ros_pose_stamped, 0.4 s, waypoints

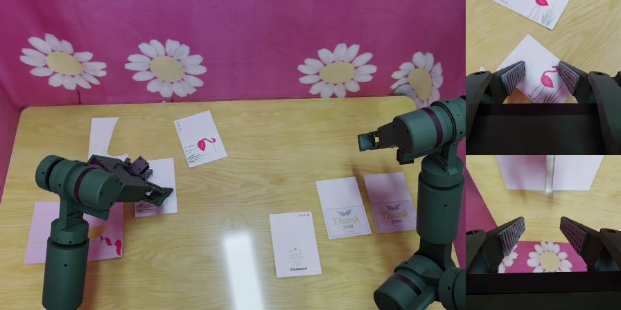R 472 -316 113, 37 1 -93, -3 100 0, 61. L 469 169 16, 31 -34 -89, -74 -67 0, 59. Camera 54 36 929, 46 -4 -89, -10 -100 0
right_pose: {position: {x: 0.4717, y: -0.3160, z: 0.1131}, orientation: {x: -0.015, y: 0.981, z: 0.004, w: 0.191}}
right_gripper: {position: 0.0609}
left_pose: {position: {x: 0.4693, y: 0.1688, z: 0.0159}, orientation: {x: 0.887, y: -0.396, z: 0.217, w: 0.094}}
left_gripper: {position: 0.0595}

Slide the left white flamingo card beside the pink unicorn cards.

right_pose: {position: {x: 0.4718, y: -0.3160, z: 0.1131}, orientation: {x: -0.013, y: 0.981, z: 0.000, w: 0.195}}
right_gripper: {position: 0.0596}
left_pose: {position: {x: 0.4434, y: 0.1719, z: 0.0151}, orientation: {x: 0.880, y: -0.406, z: 0.222, w: 0.103}}
left_gripper: {position: 0.0599}
